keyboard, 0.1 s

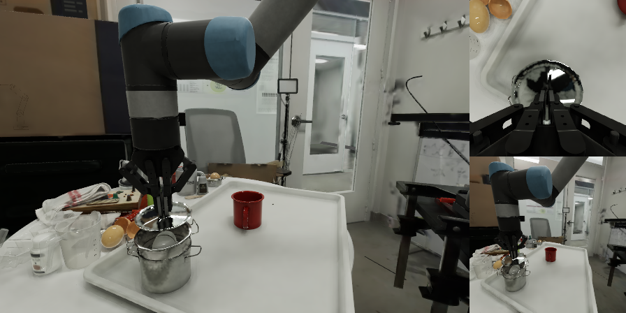R -127 157 388, 1 100 9, 99 -2 16, 3. Camera 309, 0 18 98, 100 0 0

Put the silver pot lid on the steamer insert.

> w4 e1 x3
